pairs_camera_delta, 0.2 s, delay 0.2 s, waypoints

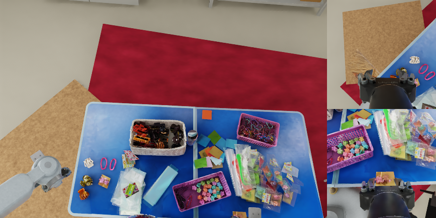R 346 491 1307, 1 12 99, 100 7 -2, 65. L -451 314 1247, -18 37 91, 73 -57 37, 80. Camera 1434, 2 -44 -90

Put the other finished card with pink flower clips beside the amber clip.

R: position x=-3 y=-16 z=-12 rotation rx=+1.0 ry=-0.6 rz=+0.2 grip=-12 | L: position x=+1 y=+0 z=+1 rotation rx=+0.0 ry=+0.0 rz=-0.1 grip=+1
